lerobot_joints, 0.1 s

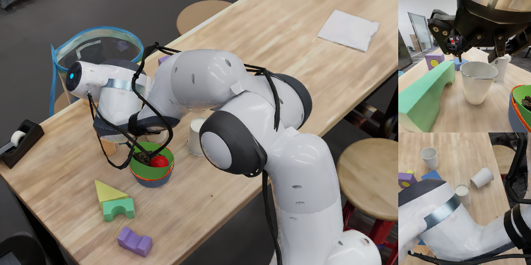R joints -4 25 17 -101 -52 106 126, 629 -49 94, -1 -68 -74, -100 0 1, 77. Camera -187 394 1130, 52 -35 -78, -56 -83 0
{"j1.pos": -4.3, "j2.pos": 24.7, "j3.pos": 16.6, "j4.pos": -101.0, "j5.pos": -51.6, "j6.pos": 105.8, "j7.pos": 125.6, "grip.pos": 87}

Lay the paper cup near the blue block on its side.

{"j1.pos": -3.0, "j2.pos": 26.0, "j3.pos": 17.0, "j4.pos": -100.0, "j5.pos": -51.0, "j6.pos": 104.8, "j7.pos": 126.9, "grip.pos": 86}
